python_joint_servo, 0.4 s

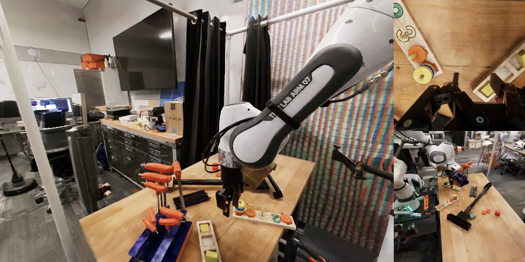R joints -6 -16 18 -158 7 144 3, 378 66 98, -1 -1 -100, -4 100 -1, 48. Camera 140 457 474, 68 -69 -24, -71 -70 -2
arm.servo_j([-0.109, -0.276, 0.306, -2.761, 0.127, 2.508, 0.048])
arm.gripper.move(0.048)

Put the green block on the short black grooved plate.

arm.servo_j([-0.058, -0.301, 0.452, -2.772, 0.208, 2.505, 0.448])
